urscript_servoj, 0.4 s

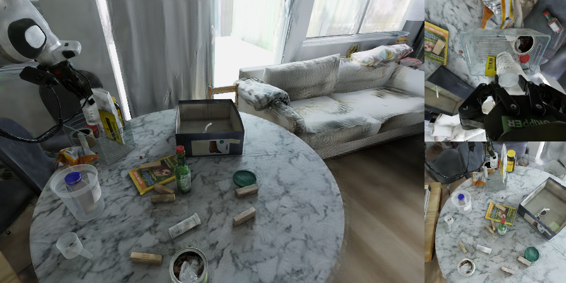R joints 34 8 -5 -121 -13 147 33, 571 293 223, 31 3 -95, -9 100 1, 46. Camera 222 -526 570, 67 47 -58, 58 -82 1
servoj([0.5870, 0.1399, -0.0896, -2.1147, -0.2216, 2.5715, 0.5718])
rq_move(115)

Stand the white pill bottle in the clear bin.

servoj([0.5897, 0.3027, -0.1071, -2.1330, -0.2663, 2.7466, 0.6321])
rq_move(237)
